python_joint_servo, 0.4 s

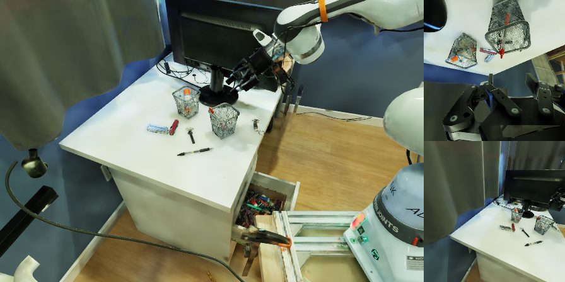R joints -44 55 69 -124 -2 153 -88, 506 356 213, -13 74 -66, -98 -20 -2, 66. Camera -293 417 712, 72 1 -69, 0 -100 -1
arm.servo_j([-0.766, 0.958, 1.200, -2.164, -0.029, 2.666, -1.535])
arm.gripper.move(0.066)

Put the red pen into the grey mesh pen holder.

arm.servo_j([-0.838, 0.898, 1.269, -2.188, -0.004, 2.597, -1.511])
arm.gripper.move(0.087)
